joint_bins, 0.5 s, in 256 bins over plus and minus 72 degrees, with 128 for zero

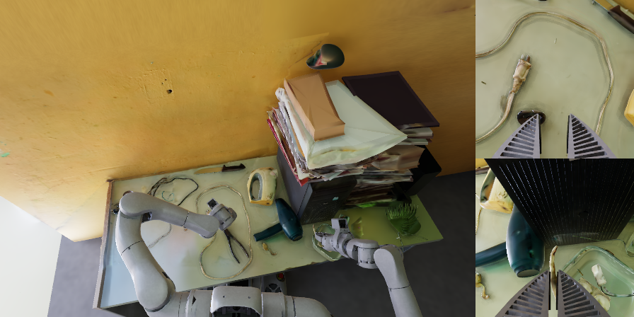R joints -125 -61 68 -131 120 -74 -30, 356 -351 137, 48 23 -85, 17 -97 -17, 9. L joints -28 40 119 -141 -167 -58 63, 449 72 70, 37 0 -93, 63 -73 26, 39. Camera -102 -7 1374, 57 2 -82, 4 -100 0

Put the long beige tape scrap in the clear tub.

107 121 139 142 135 136 125 0 118 120 134 120 118 131 128 86
